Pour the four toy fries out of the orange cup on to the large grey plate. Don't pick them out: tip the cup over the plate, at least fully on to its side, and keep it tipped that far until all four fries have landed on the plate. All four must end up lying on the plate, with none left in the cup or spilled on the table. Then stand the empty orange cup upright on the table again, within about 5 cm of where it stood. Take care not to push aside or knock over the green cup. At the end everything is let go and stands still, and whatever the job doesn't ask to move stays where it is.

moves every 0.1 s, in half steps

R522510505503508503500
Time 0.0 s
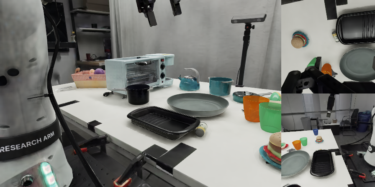C515 R516490373528596500444516582088e400423303

R545520509503516505500
R581538515507528511500
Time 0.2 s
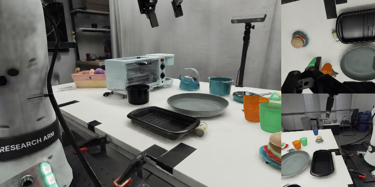C515 R518491373527596500447515583088e402422304

R611550520508540515500
R636560527512550520500
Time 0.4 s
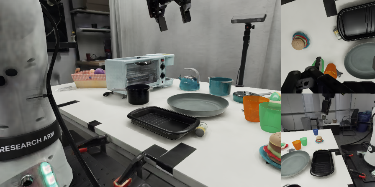C515 R525495374525597500454512588088e408417309

R652568533512556523500
R660574536514560524500
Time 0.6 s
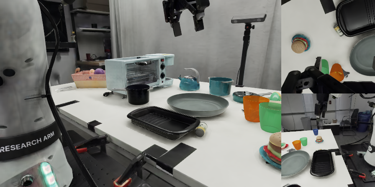C515 R534499376521598500466507594088e418411317

R663578539515562526500
R661580540515566526500
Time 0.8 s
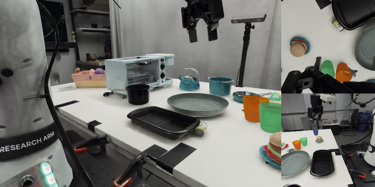C515 R545505378516599502480501598088e432407325

R660578539515568526500
R654578540515570526500
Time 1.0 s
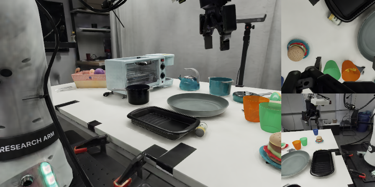C515 R555511381510599504496497600088e445406332

R650578539517570527500
R643578538517572527500
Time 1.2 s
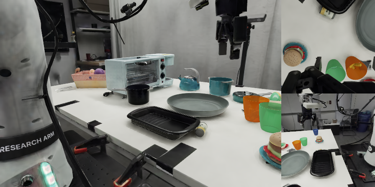C515 R565516383505600507514493599088e457408337

R638578537517574527500
R627578535517576530500
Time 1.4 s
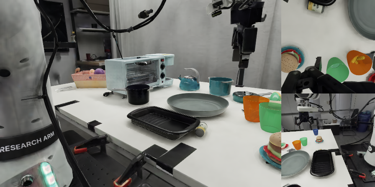C515 R574522385501599511532489594088e468411342

R617576535518578531500
R605574533520580532500
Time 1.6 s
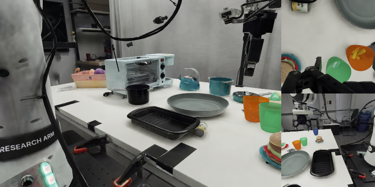C515 R582528388497599516550488586088e478416346

R598572532520582532500
R584570531520582532500
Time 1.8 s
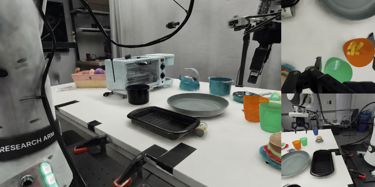C515 R588534389494597522567488573088e486421348

R571568530520582532500
R555562528520578532500
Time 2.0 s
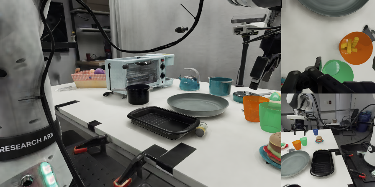C515 R593540391492596528581489557088e492425349

R542554525518574531500
R530542520517564527500
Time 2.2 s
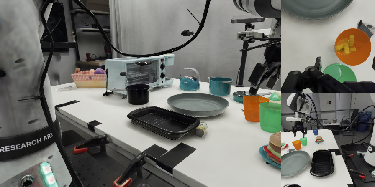C515 R595545393492594534591493541088e496429350

R520532517515556523500
R515520513512542517500
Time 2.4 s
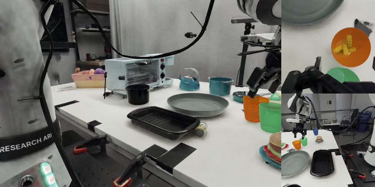C515 R596548394491592538596497529088e498431350

R511512509508534512500
R509504508506522508500
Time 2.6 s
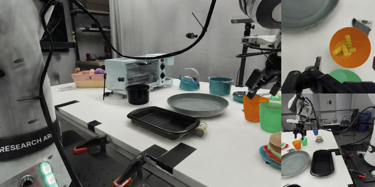C515 R597549394491591540597499523088e498431350

R508500506505514504500
R507498504503510503500
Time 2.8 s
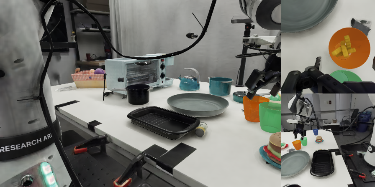C515 R597549394492591541598500521088e498432350

R507498504503508503500
R506498502503506503500
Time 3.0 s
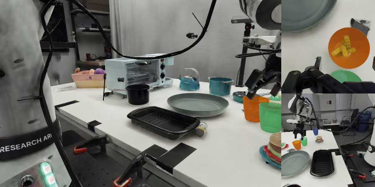C515 R597549394492591541598500520088e499432350

R506498502503506503500
R506498502
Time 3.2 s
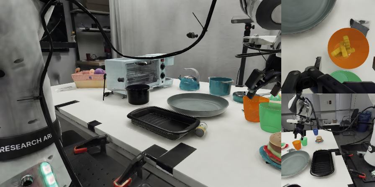C515 R597549395492591541598500519088e499432350

R504498501
hold
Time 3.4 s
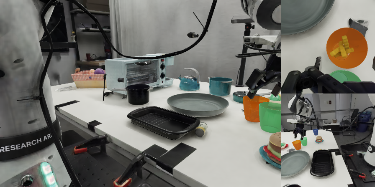C515 R598549394492591542598500518088e499432350

hold
hold
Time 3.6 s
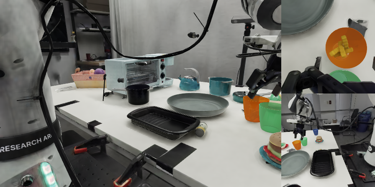C515 R598549395492590542598500517088e499432350

hold
R496498502
R496498502
R496498502
hold
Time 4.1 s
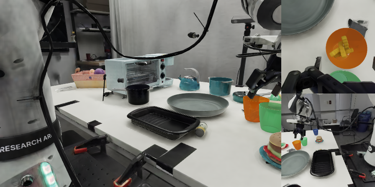C515 R598549395492590542598501517088e499432350

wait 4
R501508506
R501516514
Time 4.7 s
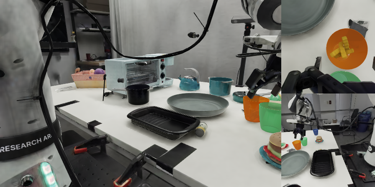C515 R598549395492590542598501518088e499432350

R501534521
R501550527
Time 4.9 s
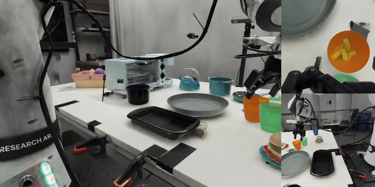C515 R597550397491590543598502518088e500433351

R504556527
R507556526
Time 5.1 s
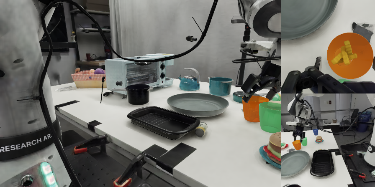C515 R596554399490590543598503518088e501435351

R509546523
R509536520497502495500
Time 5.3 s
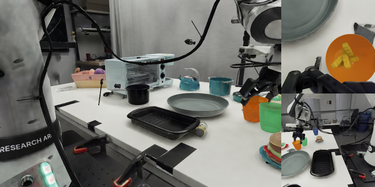C515 R596557400489590543598503518088e502436352

R510524516498500493500
R509518510498500493500
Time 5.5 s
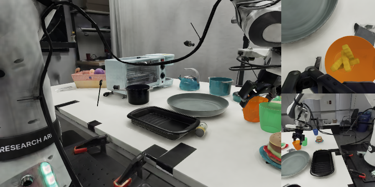C515 R596559401490590543598503518088e503437353

R511512506
R510512500
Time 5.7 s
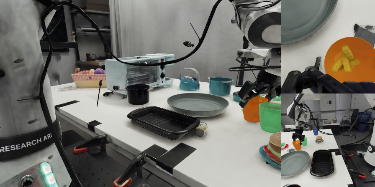C515 R596559402490590543598503518088e503437353

R510510498
R511510496
R511510496498500496460
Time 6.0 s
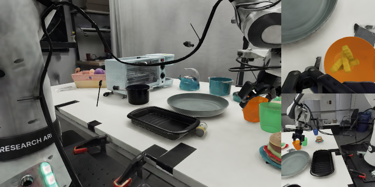C515 R596560402490590543598502518086e503437353

R510510498498500496460
R508508496498500496460
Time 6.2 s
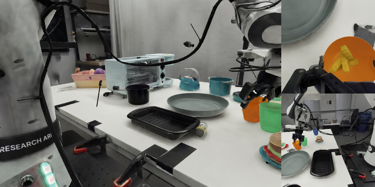C515 R596560402490590543598502518077e503438353

R508508496498500496460
R508508496498500496460
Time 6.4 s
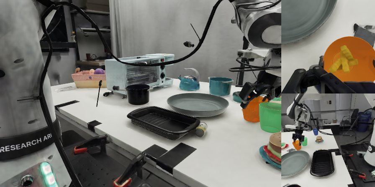C515 R596560402490590543598502518077e503438353

R508508496498500496460
R507508495
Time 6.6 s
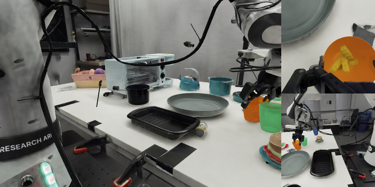C515 R597560402491590543599502517077e503438353

R504508495
R503508497
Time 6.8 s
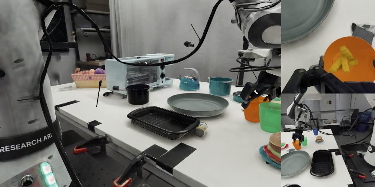C515 R597560401492590543599501517077e503438353

R500508497
R500494497497498497490
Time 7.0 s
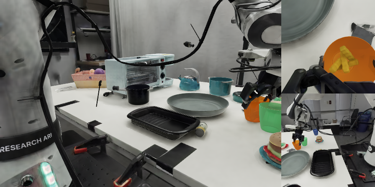C515 R597560401492590542599501517077e503438353

R500480497494498498490
R498454496480500496490
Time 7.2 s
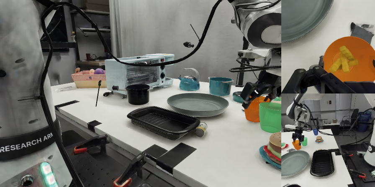C515 R598559401492591541598500518077e502438354

R497428495464500493490
R492410504452502492490
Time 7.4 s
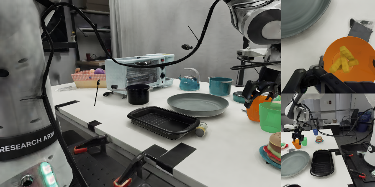C515 R599557400494594533598500519077e501437357

R487398515447502492490
R481418513463504495490
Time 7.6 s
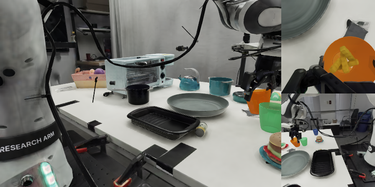C515 R599552403498598520598498520077e497435360

R480442502477506499490
R483466483489506504490
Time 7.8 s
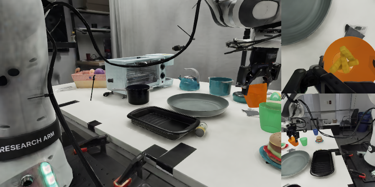C515 R599549405499599516598497520077e495434363

R485476472492506506490
R485478474495506506490
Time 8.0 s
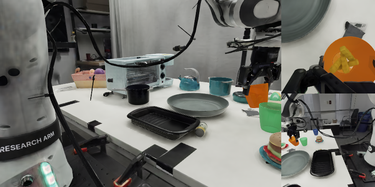C515 R599549404499599514598498519077e495434363

R483478483495504506490
R484478492499504504490
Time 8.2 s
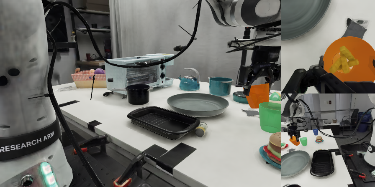C515 R598548402498599513598499518077e495433362

R487478497
R490484500
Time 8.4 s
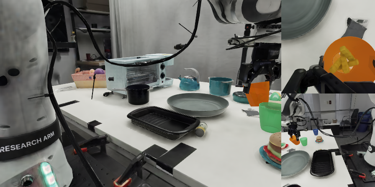C515 R598546402498599513598500517077e494433362

R490494500
R492502501
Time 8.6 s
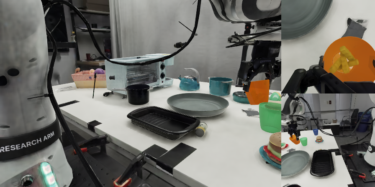C515 R597545402497599513599500517077e494432361

R494506501
R499506502
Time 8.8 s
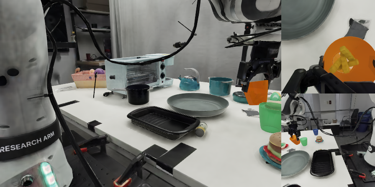C515 R596546402497599513599501517077e494432361

R503504503
R506502502
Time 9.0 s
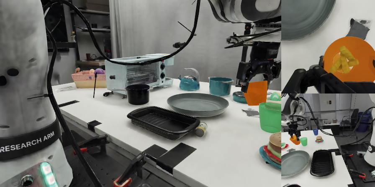C515 R596546402496599513599501517077e494432361

R507500501
R507500501
R506500499
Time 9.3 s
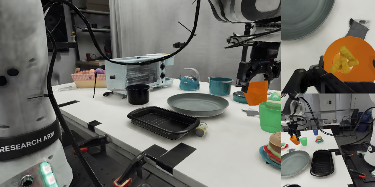C515 R597546402497599514599501517077e494432361

R504500501
hold
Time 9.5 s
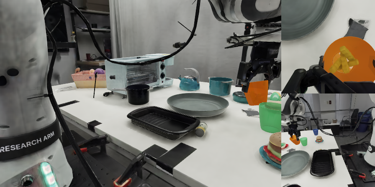C515 R597546402497599514599500517077e494432361

hold
R486500507488496495490
R470496514475494492490
